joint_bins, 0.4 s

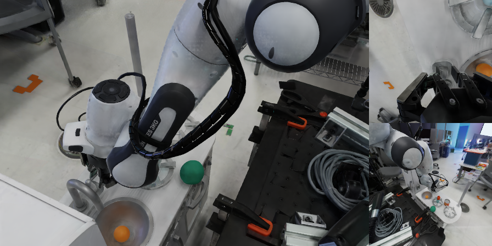R joints 0 84 9 -73 -16 170 -64, 699 119 54, 24 12 -96, -96 20 -22, 32. Camera 275 418 820, 31 -58 -76, -88 -48 0

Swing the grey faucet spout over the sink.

129 128 127 129 132 128 125 92
